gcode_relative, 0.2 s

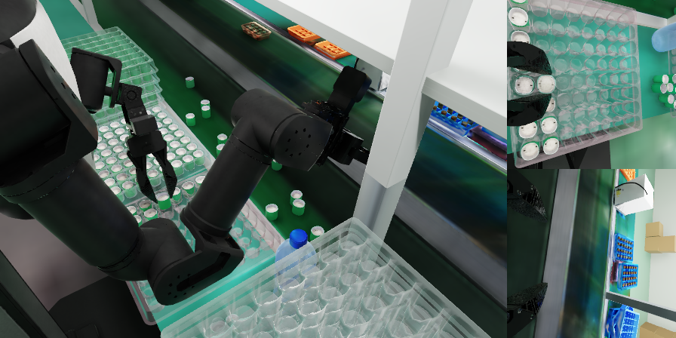R 594 -228 219, 80 11 -59, 15 -99 1, 92. L 208 25 71, -4 -50 -87, -100 9 0, 30. Camera 51 -633 756, 39 62 -68, 84 -54 -1

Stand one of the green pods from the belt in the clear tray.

T2 G91 G1 X0.2 Y0.1 Z-12.1 A0.0 B0.0 C0.0 S18.9
